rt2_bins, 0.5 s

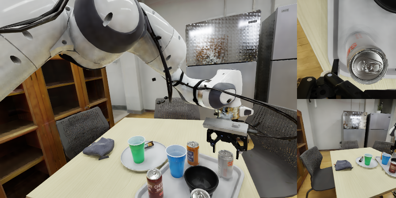R 574 -447 107, -1 1 -100, 34 94 0, 80. Camera -12 -339 501, 92 32 -24, 30 -95 -10

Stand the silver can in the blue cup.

0 128 128 128 128 126 128 205
